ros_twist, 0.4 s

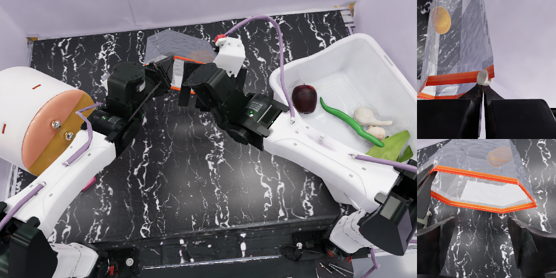R 374 -1 216, 83 17 -54, -1 -95 -31, 83. L 444 80 240, 89 -22 -39, 45 29 85, 1. Camera 17 10 825, 35 -2 -94, -9 -100 -1

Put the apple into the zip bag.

right_twist: {linear: {x: -0.024, y: -0.258, z: -0.018}, angular: {x: -0.06, y: 0.01, z: 0.38}}
right_gripper: {position: 0.085}
left_twist: {linear: {x: 0.000, y: 0.000, z: 0.000}, angular: {x: 0.00, y: 0.00, z: 0.00}}
left_gripper: {position: 0.000}
